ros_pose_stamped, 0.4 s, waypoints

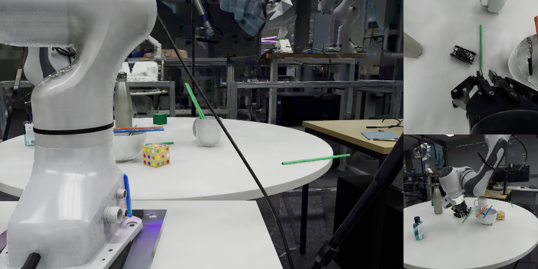R 596 126 46, 19 -55 -82, -94 -34 1, 26. Camera -490 -190 262, 98 0 -19, 0 -100 0
pose: {position: {x: 0.5958, y: 0.1259, z: 0.0461}, orientation: {x: 0.781, y: -0.547, z: 0.246, w: 0.178}}
gripper: {position: 0.0259}

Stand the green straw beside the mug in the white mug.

pose: {position: {x: 0.5995, y: 0.1286, z: 0.0202}, orientation: {x: 0.782, y: -0.547, z: 0.245, w: 0.170}}
gripper: {position: 0.0261}
